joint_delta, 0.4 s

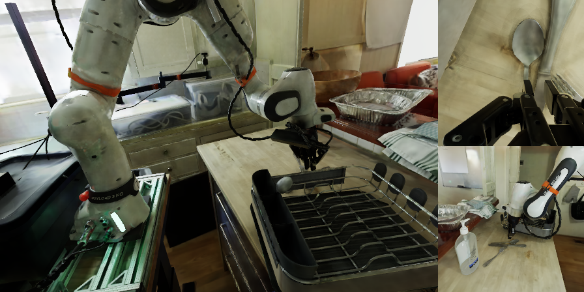R joints 13 31 -5 -119 0 161 -22, 627 87 68, 19 -2 -98, -50 86 -11, 16. Camera 282 -544 507, 5 90 -44, 99 -11 -11

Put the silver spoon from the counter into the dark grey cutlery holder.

R504507497513489498512501
